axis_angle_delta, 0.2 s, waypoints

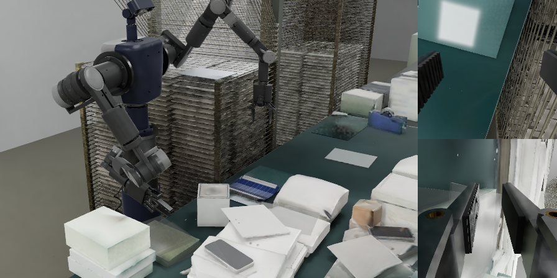R 252 -246 72, 92 -20 -35, 34 -7 94, 20. L 461 408 260, 1 -2 -100, -100 2 -1, 75. Camera 943 -1677 951, -32 88 -34, 94 34 0

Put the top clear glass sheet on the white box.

right position: -1.5 0.7 -0.1; rotation: 0.04 -0.81 0.59 2.0; gripper: 2.2
left rotation: -0.92 0.23 0.31 0.1
